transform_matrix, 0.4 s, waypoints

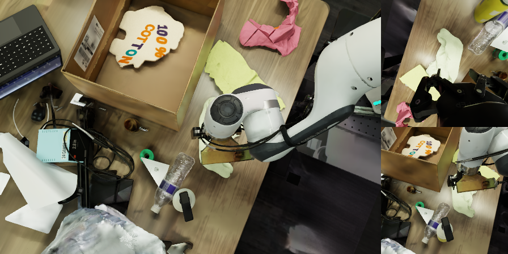R 462 395 124, 0 -1 -100, 87 49 -1, 87. Camera 467 595 1153, 7 -18 -98, -91 -41 1
matrix: -0.495 0.869 -0.002 0.462 0.869 0.495 -0.008 0.395 -0.006 -0.006 -1.000 0.124; gripper: 0.087

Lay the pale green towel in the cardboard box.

matrix: -0.519 0.855 -0.002 0.475 0.855 0.519 0.000 0.395 0.001 -0.002 -1.000 0.022
